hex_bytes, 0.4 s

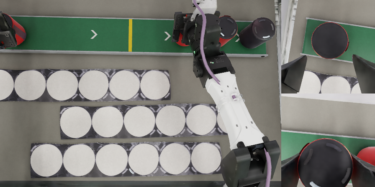R 184 766 303, -5 57 82, 100 1 5, 80. L -410 720 254, -13 65 75, 99 0 16, 90. Camera 878, 3 99 10, 100 -3 0

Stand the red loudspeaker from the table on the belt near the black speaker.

8077F97FE8067FD8044E3800800800800800800013
